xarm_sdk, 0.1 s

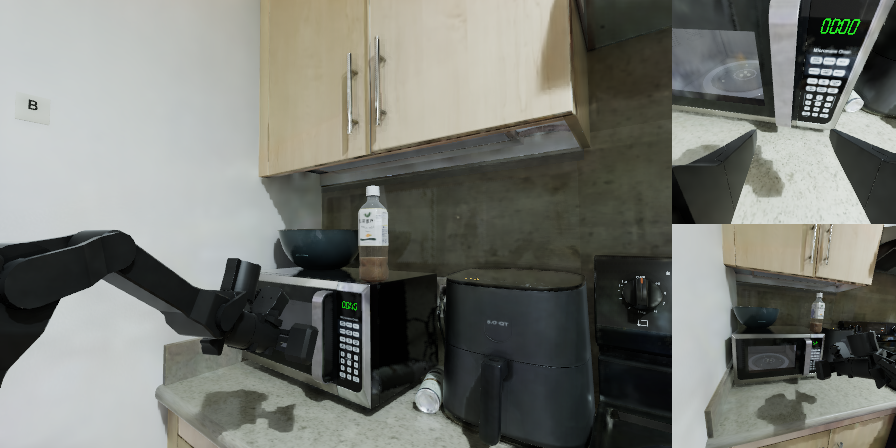R 546 58 170, 91 -8 -40, -8 -100 1, 67. Camera -20 -318 376, 90 44 5, 44 -90 0
arm.set_servo_cartesian([546.4, 57.9, 170.2, 179.1, -66.3, -3.9])
arm.set_gripper_position(659)

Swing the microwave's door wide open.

arm.set_servo_cartesian([596.1, 65.2, 151.0, 178.2, -70.7, -4.1])
arm.set_gripper_position(649)
